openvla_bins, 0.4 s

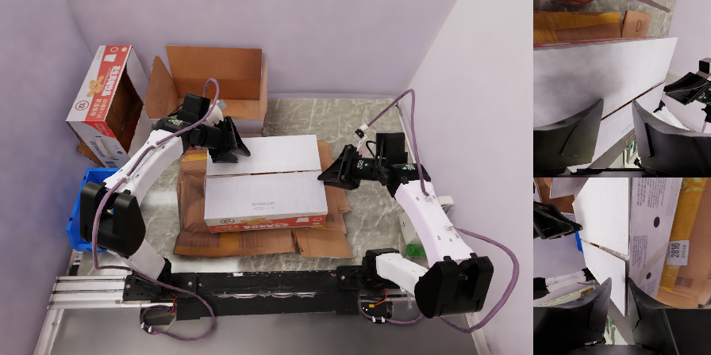R 164 -2 863, -73 -9 68, 61 36 71, 30. L -77 -68 891, 61 7 79, 76 -33 -56, 50. Camera 943, 4 -50 -86

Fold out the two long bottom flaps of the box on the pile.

124 122 116 128 128 127 92 128 128 128 128 128 128 152
